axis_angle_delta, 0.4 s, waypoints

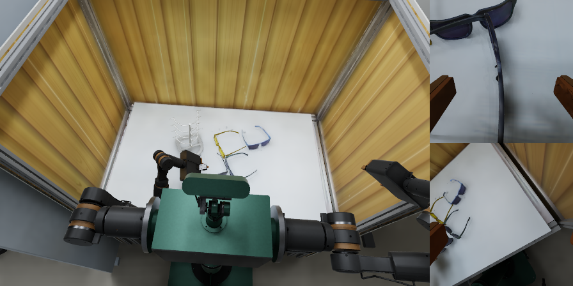R 179 -498 486, 55 0 -84, -51 -80 -33, 72. L 328 54 95, 11 -69 -72, -99 -13 -2, 63. Camera -179 0 1198, 53 2 -85, 7 -100 2

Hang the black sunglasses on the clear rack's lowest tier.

right position: 0.0 0.0 0.0; rotation: 0.00 -1.00 0.00 0.1
left position: 0.4 0.8 -3.4; rotation: -0.39 -0.24 0.89 1.2; gripper: 2.5
